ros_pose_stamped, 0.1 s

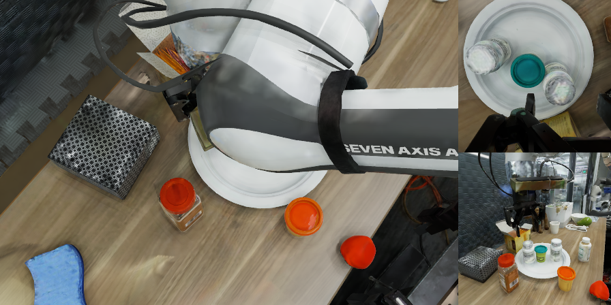R 557 169 130, -2 -2 -100, 35 94 -3, 65. Camera 361 354 736, 23 -23 -95, -69 -72 0
pose: {position: {x: 0.5570, y: 0.1694, z: 0.1301}, orientation: {x: -0.177, y: -0.984, z: 0.014, w: 0.009}}
gripper: {position: 0.0645}

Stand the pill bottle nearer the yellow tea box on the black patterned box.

pose: {position: {x: 0.5651, y: 0.1686, z: 0.1241}, orientation: {x: -0.173, y: -0.985, z: -0.003, w: 0.001}}
gripper: {position: 0.0652}
